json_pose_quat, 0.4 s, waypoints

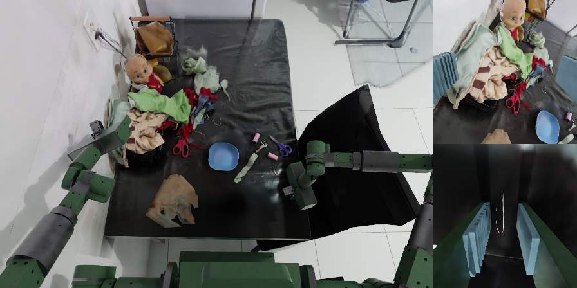R 349 -240 16, 1 0 -100, 97 25 1, 24. L 460 368 350, 79 0 -61, 28 -89 36, 86. Camera 48 49 1105, 43 1 -90, 2 -100 0
{"right": {"position": [0.349, -0.240, 0.016], "rotation": [0.002, 0.612, 0.791, 0.002], "gripper": 0.024}, "left": {"position": [0.460, 0.368, 0.350], "rotation": [0.105, 0.872, 0.212, 0.429], "gripper": 0.086}}

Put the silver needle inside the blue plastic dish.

{"right": {"position": [0.349, -0.240, 0.011], "rotation": [0.002, 0.613, 0.790, 0.004], "gripper": 0.022}}
